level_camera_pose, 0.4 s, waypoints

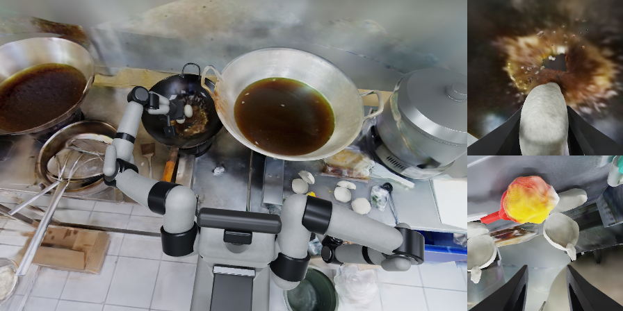R 357 1078 394, 9 52 85, -93 -26 26, 34. L -218 926 741, 24 90 35, -97 24 5, 34. Camera 1185, 1 86 51, 100 -1 0
R589769348509552585407474526034 L445732435524590535403524505034

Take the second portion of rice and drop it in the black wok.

R602774346525554580412479542034 L439740444509592537401513493033
